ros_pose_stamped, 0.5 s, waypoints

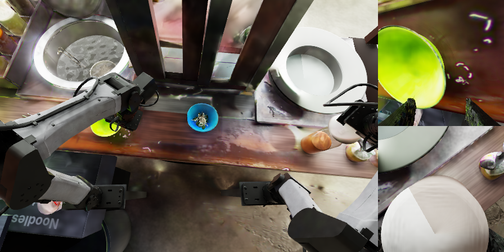R 171 -477 245, 30 -34 -89, -71 -70 3, 74. L 248 213 97, 10 38 -92, -28 -88 -39, 45. Camera 7 -2 730, 33 -3 -94, -2 -100 2
right_pose: {position: {x: 0.1713, y: -0.4766, z: 0.2453}, orientation: {x: 0.897, y: -0.373, z: 0.211, w: 0.104}}
right_gripper: {position: 0.0740}
left_pose: {position: {x: 0.2478, y: 0.2132, z: 0.0966}, orientation: {x: -0.969, y: 0.148, z: -0.023, w: 0.198}}
left_gripper: {position: 0.0453}

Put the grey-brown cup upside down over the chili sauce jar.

right_pose: {position: {x: 0.1676, y: -0.4919, z: 0.1930}, orientation: {x: 0.911, y: -0.341, z: 0.217, w: 0.088}}
right_gripper: {position: 0.0333}
left_pose: {position: {x: 0.2477, y: 0.2131, z: 0.0966}, orientation: {x: -0.969, y: 0.148, z: -0.023, w: 0.198}}
left_gripper: {position: 0.0463}
